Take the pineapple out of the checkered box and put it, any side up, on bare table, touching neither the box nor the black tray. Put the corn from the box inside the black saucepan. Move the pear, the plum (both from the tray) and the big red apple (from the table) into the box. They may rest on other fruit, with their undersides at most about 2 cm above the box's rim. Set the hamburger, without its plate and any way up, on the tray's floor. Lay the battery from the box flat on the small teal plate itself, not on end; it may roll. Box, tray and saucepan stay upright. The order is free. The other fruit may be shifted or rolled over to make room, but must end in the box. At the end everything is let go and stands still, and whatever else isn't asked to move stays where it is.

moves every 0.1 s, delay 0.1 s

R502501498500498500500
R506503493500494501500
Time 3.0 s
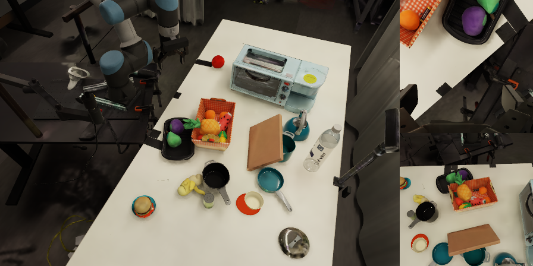C553 R471678472498600501410499457085

R513508486500487502500
R521514478500480503500
R529520470501472504500
R536528463501465505500
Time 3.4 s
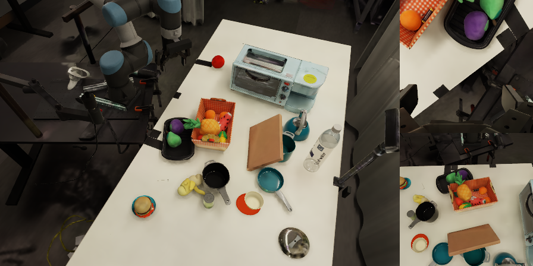C553 R475680468496600501415497447085

R542535458502459506500
R546542455502454506500
R549548454503452507500
R549553456503451507500
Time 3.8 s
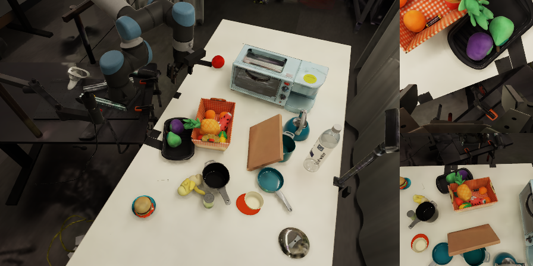C553 R485688458491600500439495421085

R547556459504453507500
R544556464504456507500
R538553469504461506500
R532546476504467505500
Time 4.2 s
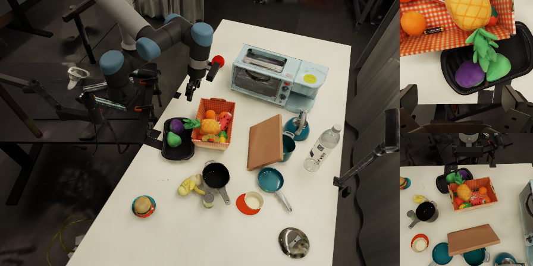C553 R496701448486599499473495404085

R523535483503475504500
R515523489502484503500
R508514494501491502500
R504508497501495501500
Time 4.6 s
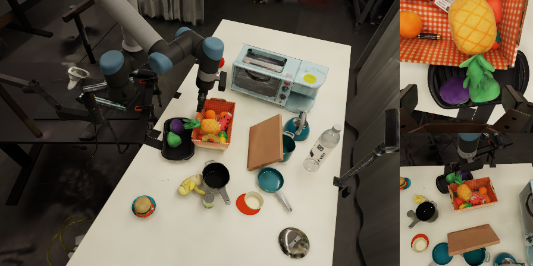C553 R502708444484599498492497400085

R502504499
R501503500
R501502501
hold
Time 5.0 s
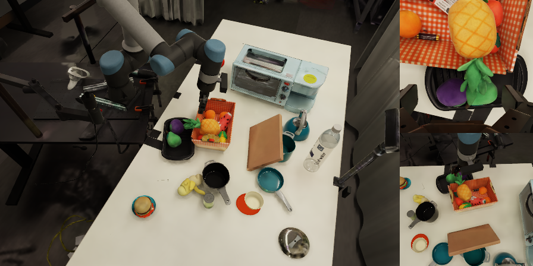C553 R502709443483599498494497400085

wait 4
R499508497
R496529490
R492555483
R485578479500499500500
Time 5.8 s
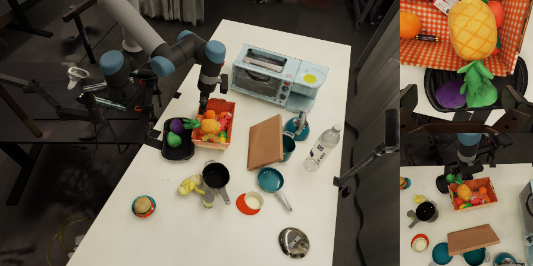C553 R502713442483599498495497400085

R481587479
R480577483
R483555489
R487534494
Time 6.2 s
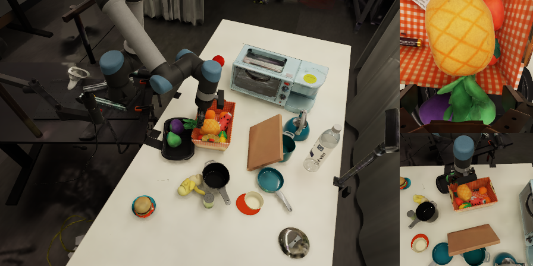C553 R499732438484599498495497400085

R491519497
R494510499
R495506499
R497503500
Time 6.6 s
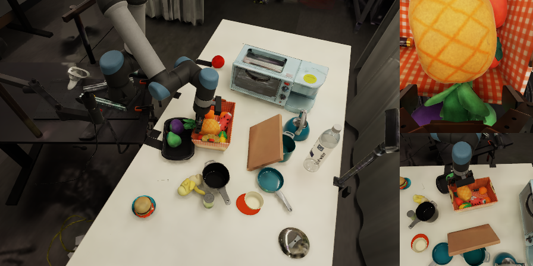C553 R498736437484599498496497400085

R498501500
hold
hold
hold
